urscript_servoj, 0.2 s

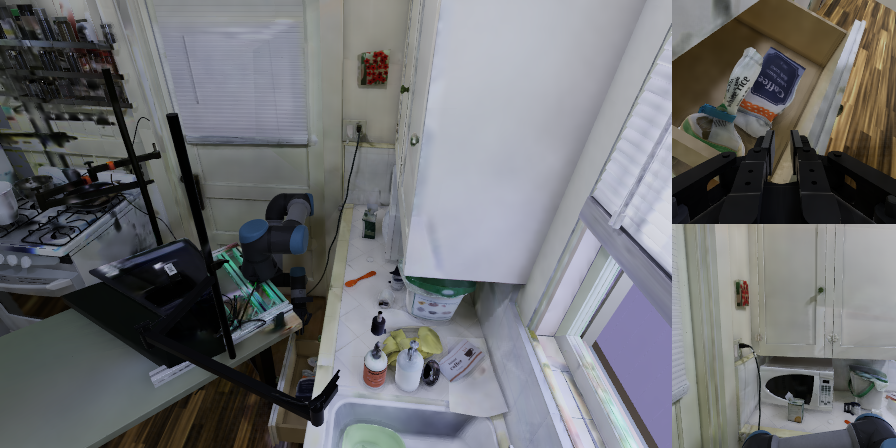R joints 51 -193 -107 -198 -86 334, 98 -119 -348, -41 -62 -67, -91 30 28, 15. Camera -435 -1085 1055, 50 64 -58, 79 -62 0
servoj([0.8983, -3.3732, -1.8650, -3.4547, -1.5092, 5.8366])
rq_move(210)

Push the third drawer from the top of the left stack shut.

servoj([1.1707, -3.4527, -1.7618, -3.4963, -1.8527, 5.9540])
rq_move(250)
